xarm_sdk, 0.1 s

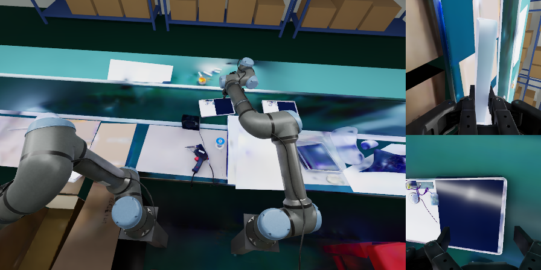R 850 -150 62, -5 23 -97, 20 -95 -23, 88. L 149 762 172, 79 -24 -56, 56 -6 82, 18. Camera -186 -10 1079, 57 2 -82, 7 -100 2
right.set_servo_cartesian([850.2, -149.7, 62.2, -166.7, -0.1, 12.0])
right.set_gripper_position(850)
left.set_servo_cartesian([148.7, 761.9, 172.3, 124.1, 5.2, 76.7])
left.set_gripper_position(176)

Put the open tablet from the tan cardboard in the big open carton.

right.set_servo_cartesian([850.2, -149.8, 62.4, -166.7, -0.2, 12.1])
left.set_servo_cartesian([146.8, 763.8, 171.0, 124.3, 5.3, 76.8])
left.set_gripper_position(2)
